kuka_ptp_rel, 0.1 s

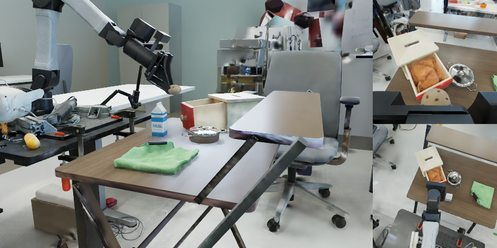R joints 20 97 55 9 4 1, 432 142 137, 81 21 -55, 27 -96 2, 40. Camera 938 -738 250, -44 87 -22, 89 45 0

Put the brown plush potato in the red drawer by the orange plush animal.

PTP_REL {A1 -0.74, A2 3.78, A3 5.76, A4 -3.65, A5 -3.60, A6 -2.54}
GRIP(26.4)
